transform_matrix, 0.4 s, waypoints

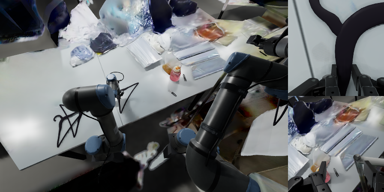R 286 -573 709, 81 -21 -55, -39 -89 -24, 60. L 478 198 15, 0 0 -100, 18 -98 0, 26. Camera -181 -19 1086, 52 -3 -85, -8 -100 -1
right matrix: 0.433 -0.393 0.811 0.286 -0.410 -0.887 -0.211 -0.573 0.803 -0.242 -0.545 0.709; gripper: 0.060
left matrix: 0.983 0.183 0.000 0.478 0.183 -0.983 -0.002 0.198 -0.001 0.002 -1.000 0.015; gripper: 0.026

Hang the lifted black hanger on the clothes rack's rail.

right matrix: 0.432 -0.394 0.811 0.286 -0.411 -0.887 -0.211 -0.572 0.803 -0.242 -0.545 0.709; gripper: 0.059
left matrix: 0.993 0.113 0.028 0.476 0.114 -0.993 -0.030 0.184 0.024 0.033 -0.999 0.062; gripper: 0.000
